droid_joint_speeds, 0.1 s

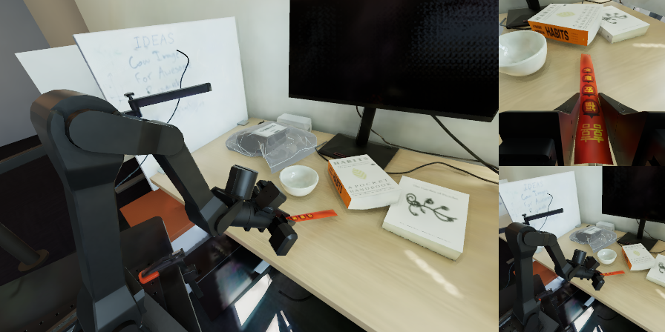R joints -5 111 31 41 24 17, 382 -101 78, 67 -46 -58, -55 -83 1, 19. Camera 53 -252 516, 64 50 -58, 55 -83 -11

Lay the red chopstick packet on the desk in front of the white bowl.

[-0.03, 0.32, -0.11, 0.54, -0.03, -0.08, 0.91]
